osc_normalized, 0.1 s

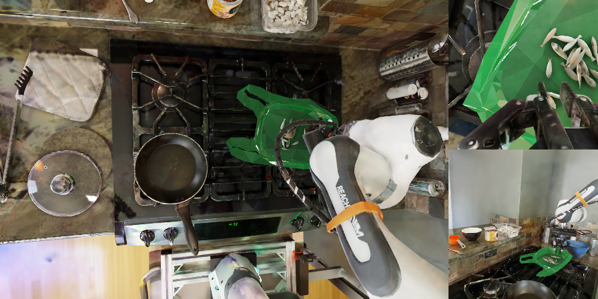R 463 -193 118, -2 1 -100, 92 40 -1, 22. Camera 452 209 770, -1 -21 -98, 0 -98 21

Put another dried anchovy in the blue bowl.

[0.000, -0.001, -0.032, 0.000, 0.000, 0.000, 0.50]
